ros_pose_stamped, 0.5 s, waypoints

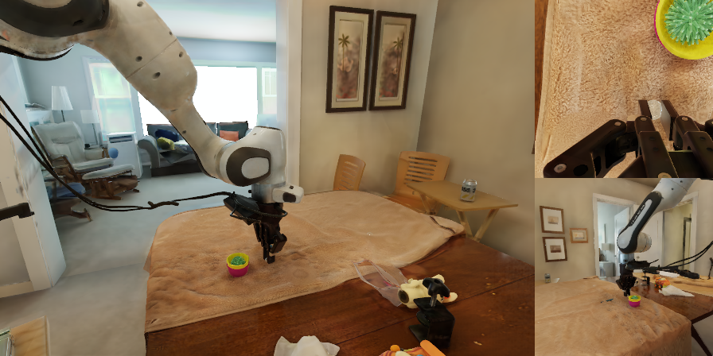R 612 15 46, -1 0 -100, 17 99 0, 18. Camera 202 -455 441, 63 73 -27, 75 -66 -1
pose: {position: {x: 0.6122, y: 0.0147, z: 0.0462}, orientation: {x: -0.086, y: -0.996, z: 0.002, w: 0.004}}
gripper: {position: 0.0175}

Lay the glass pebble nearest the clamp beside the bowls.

pose: {position: {x: 0.6008, y: 0.0168, z: 0.0202}, orientation: {x: -0.086, y: -0.996, z: 0.000, w: 0.001}}
gripper: {position: 0.0000}
